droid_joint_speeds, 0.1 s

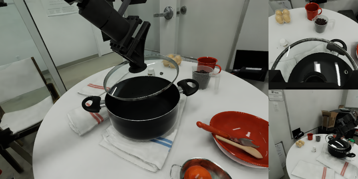R joints -6 135 103 -14 2 2, 583 -63 203, 70 -11 -71, -16 -99 -1, 42. Camera 332 -357 356, 52 66 -54, 73 -67 -11

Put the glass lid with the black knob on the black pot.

[-0.05, 0.00, -0.04, 0.07, -0.01, -0.05, 1.00]
